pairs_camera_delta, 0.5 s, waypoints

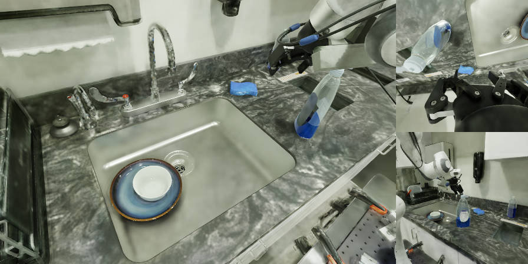R 246 -169 591, -15 34 93, -97 12 -21, 88. Camera 479, 7 -71 -70

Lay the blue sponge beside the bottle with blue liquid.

position x=-18 y=-32 z=+102 rotation rx=+0.7 ry=-25.0 rz=-28.0 grip=-1
